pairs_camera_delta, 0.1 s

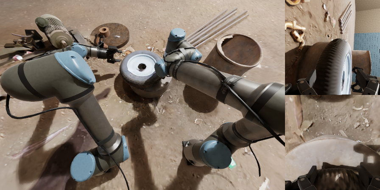R 165 -157 774, 1 44 90, -36 84 -41, 88. L -167 -304 819, 92 2 38, 34 -46 -82, 88. Camera 772, -1 -44 -90

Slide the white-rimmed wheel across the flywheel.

R: position x=+0 y=+0 z=+0 | L: position x=+2 y=-1 z=+4 rotation rx=-0.7 ry=+0.5 rz=-0.1
